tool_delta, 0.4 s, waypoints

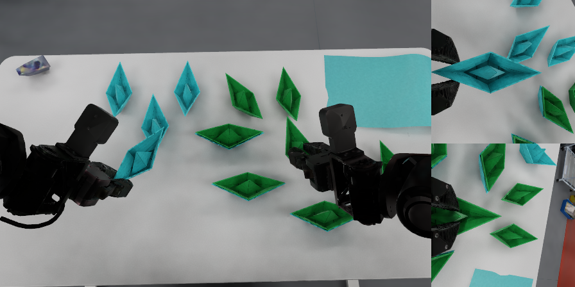R 180 758 332, -20 76 62, 96 1 29, 17. L -195 734 255, 24 92 32, 81 -1 -59, 22. Camera 857, 0 91 42, 100 0 0

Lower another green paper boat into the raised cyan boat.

R574445424520503475497 L534517512477500555496
